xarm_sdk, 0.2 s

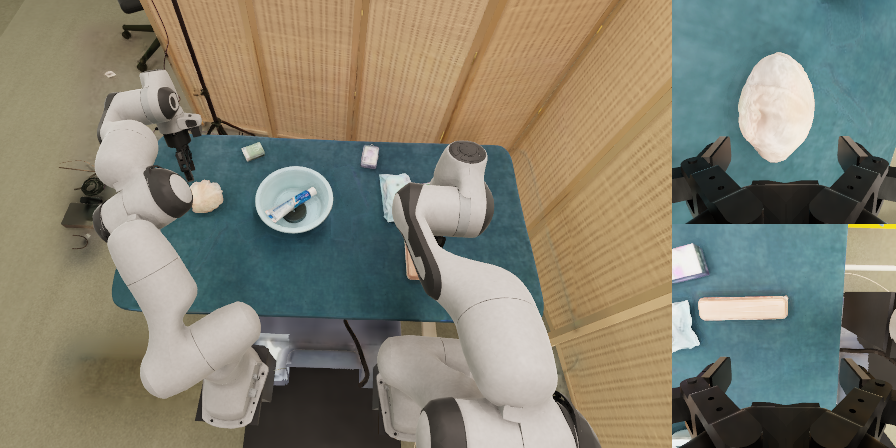R 326 -255 304, -4 -2 -100, -100 -2 4, 85. L 586 486 123, -47 -18 -86, -81 -30 51, 85. Camera -129 -24 1196, 46 1 -89, 6 -100 2
right.set_servo_cartesian([326.0, -254.7, 303.7, 177.9, -0.8, -88.9])
right.set_gripper_position(850)
left.set_servo_cartesian([585.5, 486.2, 123.1, 149.6, -0.4, -69.4])
left.set_gripper_position(850)

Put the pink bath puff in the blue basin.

left.set_servo_cartesian([571.2, 474.8, 82.0, 150.0, -0.4, -69.2])
